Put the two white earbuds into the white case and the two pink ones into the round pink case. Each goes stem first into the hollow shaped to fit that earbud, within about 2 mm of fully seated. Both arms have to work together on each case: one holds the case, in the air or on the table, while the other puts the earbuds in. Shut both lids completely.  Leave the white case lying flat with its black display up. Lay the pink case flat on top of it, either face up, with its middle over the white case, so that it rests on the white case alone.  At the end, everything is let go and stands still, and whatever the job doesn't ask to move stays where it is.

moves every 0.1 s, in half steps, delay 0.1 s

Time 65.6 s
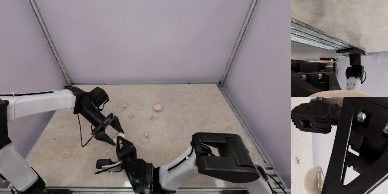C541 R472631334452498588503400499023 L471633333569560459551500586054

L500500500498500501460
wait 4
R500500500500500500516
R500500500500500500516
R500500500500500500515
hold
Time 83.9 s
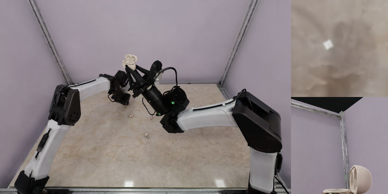C541 R486566365439438549559505580023 L465664417515593534588503453028

L498530492494502502500
L500514494
L501504498
L501502498
L501502498
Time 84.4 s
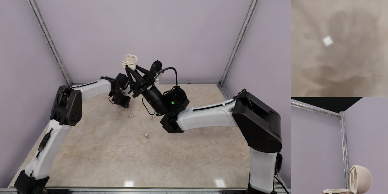C541 R486566365439438549559505580023 L465668417514594532588503452028

L499502498
hold
hold
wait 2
L499502498498500501481
L499502498498500501481
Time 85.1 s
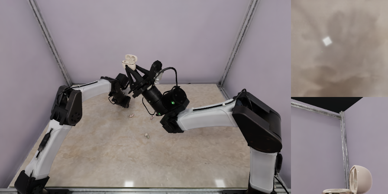C541 R486566365439438549559505580023 L465668416515594532588503452025

L499502498498500501488
L501502496498500501493
L501502496498500501493
L501502496498500501493
L501502496
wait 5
L498484492
L495466489
L492454477498504501490
L488442466500508500490
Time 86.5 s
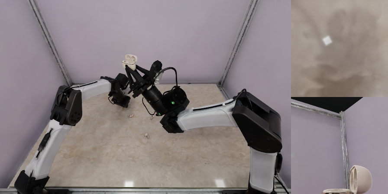C541 R486566365439438549559505580023 L464668416514594531588502452017

L487440439500518500490
L485440417502528499490
L491438432508528498490
L499440438513532494490
L510438447520538490490
